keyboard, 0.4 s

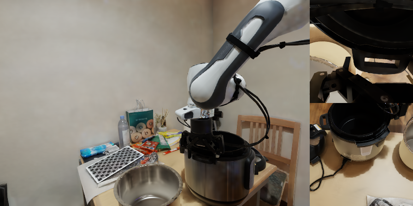R 156 305 519, 1 100 -2, 84 -1 -54, 88. Camera 515, -1 15 99, 100 6 0

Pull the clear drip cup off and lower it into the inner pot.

> a11 r43 w10 e7 l1
